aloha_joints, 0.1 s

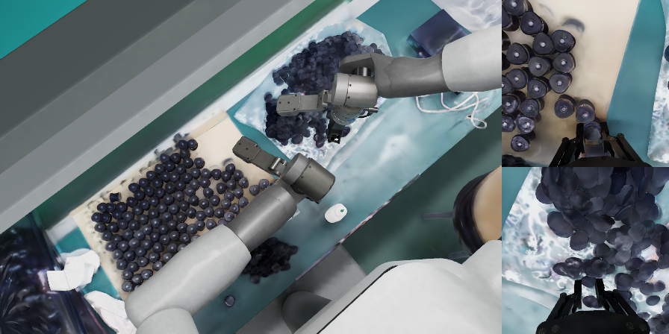R joints 75 58 -120 -96 75 50 -1, 322 -307 9, 0 -1 -100, 70 -71 1, 18. L joints -53 -6 98 -74 -136 -14 79, 303 -114 18, 21 6 -98, 25 -97 0, 20. Camera 193 45 1054, 17 -14 -98, -64 -77 0
[-0.932, -0.102, 1.716, -1.294, -2.371, -0.247, 1.387, 0.28, 1.302, 1.015, -2.090, -1.674, 1.316, 0.866, -0.021, 0.24]

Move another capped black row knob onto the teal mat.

[-0.932, -0.106, 1.716, -1.290, -2.371, -0.247, 1.387, 0.20, 1.303, 1.015, -2.091, -1.674, 1.314, 0.865, -0.020, 0.16]
